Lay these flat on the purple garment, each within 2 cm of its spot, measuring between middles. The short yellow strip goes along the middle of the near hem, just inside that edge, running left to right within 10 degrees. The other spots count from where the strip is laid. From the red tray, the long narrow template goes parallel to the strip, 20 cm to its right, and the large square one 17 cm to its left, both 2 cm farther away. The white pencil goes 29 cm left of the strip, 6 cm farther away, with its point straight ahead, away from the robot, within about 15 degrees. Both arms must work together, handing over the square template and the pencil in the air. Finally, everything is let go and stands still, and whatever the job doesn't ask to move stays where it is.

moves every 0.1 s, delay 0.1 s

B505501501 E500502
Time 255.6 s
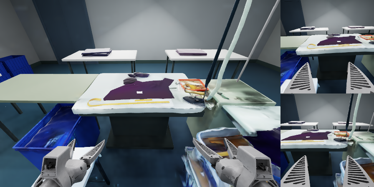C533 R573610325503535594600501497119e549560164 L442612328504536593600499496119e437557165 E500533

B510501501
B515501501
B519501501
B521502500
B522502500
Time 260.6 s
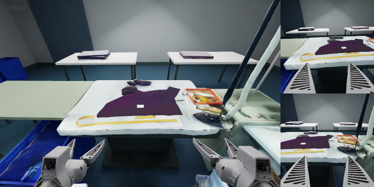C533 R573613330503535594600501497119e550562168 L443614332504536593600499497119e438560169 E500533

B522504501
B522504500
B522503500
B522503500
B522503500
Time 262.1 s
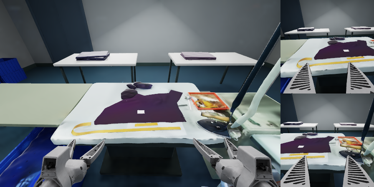C533 R573612329502535594600501498119e551561168 L443613331503536593600499498119e439559167 E500533

B521503500
B521503500
B521503500
B522503501
B522503501
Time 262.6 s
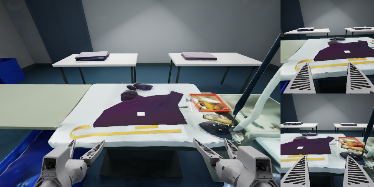C533 R573610325502535594600501497119e549559164 L442611328503536593600499497119e437557165 E500533

B522503500
B522503500
B522503500
B522503500
B522503500
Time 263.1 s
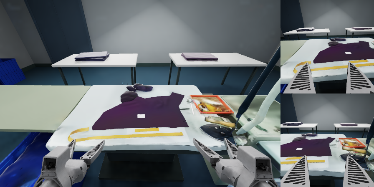C533 R572613323503535594600501497119e549562162 L442614326504536593600499497119e437560163 E500533

B522503500
B522503500
B522503500
B522503500
B522503500
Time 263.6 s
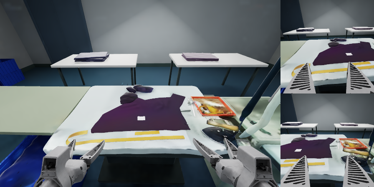C533 R571611327502535594600501497119e548561165 L441613329503536593600499497119e436558166 E500533

B522503500
B522503501
B521503501
B521503500
B521503500
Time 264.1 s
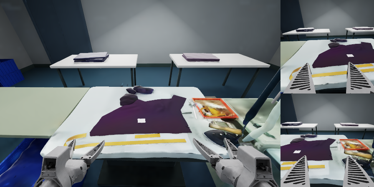C534 R574613331502535594600501497119e551562170 L444614333503536593600499497119e439560170 E500533

B522503500
B522503500
B522503500
B522503500
B522503500
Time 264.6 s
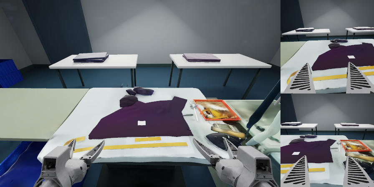C533 R571611330501535594600501499119e550561168 L441613330502536593600499498119e438558167 E500533

B522503500
B522503500
B522503500
B522504500
B522504500
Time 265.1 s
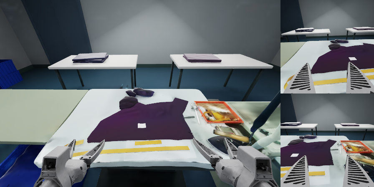C533 R569610330502535594600501497119e546559168 L439611332503536593600499497119e434557169 E500533

B522503500
B522503500
B522503500
B522503500
B522503501
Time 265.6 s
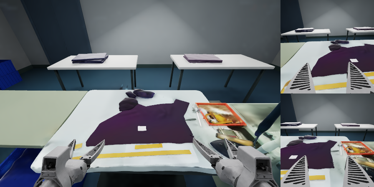C533 R574611328500535594600501499119e554560166 L444612327501536593600499499119e442558164 E500533

B522503501
B522503500
B522503500
B521503500
B521503500
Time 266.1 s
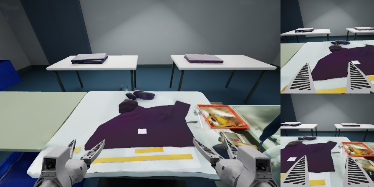C533 R571612327503535594600501497119e547562165 L441614330504536593600499496119e435559167 E500533

B521503500
B522503500
B522503500
B517503500
B512503500
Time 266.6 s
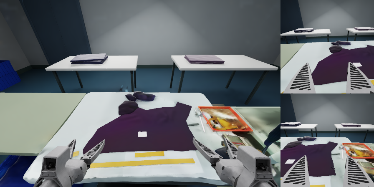C534 R572613326502535594600501497119e549563164 L442615328503536593600499497119e437560165 E500533

B507502500
hold
hold
hold
hold
R501502505498498499460 L503501500499503501460
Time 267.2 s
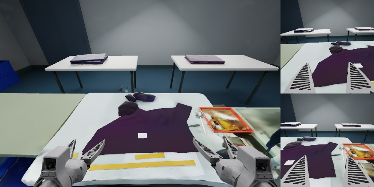C533 R573610326501535594600501498119e552561165 L443612327502536593600499498119e439557164 E500533

R502504509497496498460 L506502500498505501460
R503504520495492495460 L514505500496512502460
R505506527493489493460 L520506501494518503460
R505505534492487492460 L526507501492524504460
R504504537491486491482 L531506501491528505468
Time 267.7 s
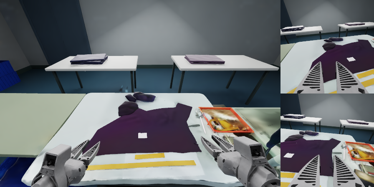C533 R575615333493545589599494510034e564577176 L448615326519543588598502478035e430559168 E500533

R506504543490483490500 L533506502491530506485
R509506548489481488500 L533506503491530506495
R514506552488481486500 L531509503491530507500
R517506553487480485500 L529509503491529507500e432500579
R517506548488481486500e576453588 L529511505491527510500e439491589
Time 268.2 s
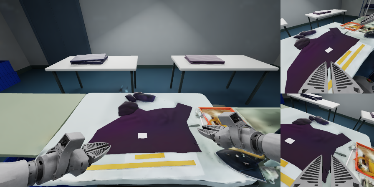C533 R578622352477566571589484543024e601594219 L465619325554559560574501433010e402567192 E500533

R521504544490484486500e560443572 L528514506491525512500
R522503537491486487500 L524512508493520512500
R523499533493488488500 L517510512496515512500
R523496530494490489500 L514508513497511511500
R523495529494490490500 L511506514498508511500
